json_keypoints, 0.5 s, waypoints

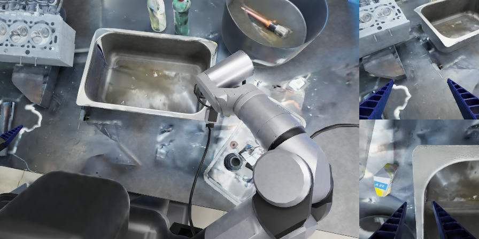R 465 -219 147, 14 0 -99, -5 100 -1, 50. L 251 420 217, 77 -30 -57, -37 -93 -2, 103. Camera 182 -169 874, 24 6 -97, 17 -98 -2
{"right": {"points": [448.9, -218.4, 265.9, 467.0, -253.4, 147.4, 463.6, -183.8, 146.8]}, "left": {"points": [158.5, 455.9, 284.9, 227.6, 362.9, 215.8, 273.5, 477.4, 217.8]}}

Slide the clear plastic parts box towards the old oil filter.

{"right": {"points": [436.6, -218.4, 308.8, 454.9, -253.2, 190.1, 451.4, -183.3, 189.7]}}
